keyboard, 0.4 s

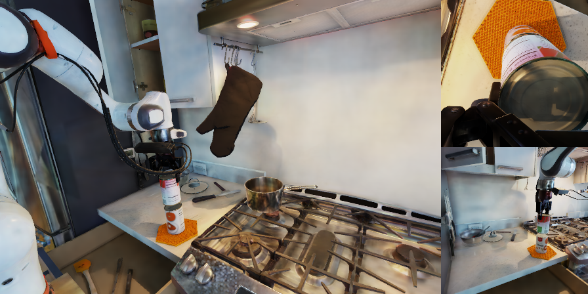R -233 330 804, 0 100 0, -96 0 28, 75. Camera 563, -2 25 97, 100 8 0

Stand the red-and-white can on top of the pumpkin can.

> a1 f7 x40
